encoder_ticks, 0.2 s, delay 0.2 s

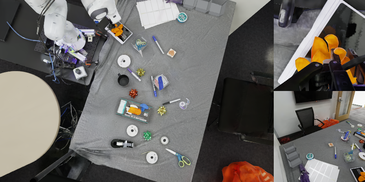R joints 14 0 25 -171 -8 171 40, 234 205 69, 0 -1 -100, -11 99 -1, 19. Camera 601 -371 1312, -4 12 -99, 96 30 0
2205,2052,2335,101,1951,3998,2503,19

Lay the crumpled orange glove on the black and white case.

2204,2071,2328,116,1933,3998,2518,0
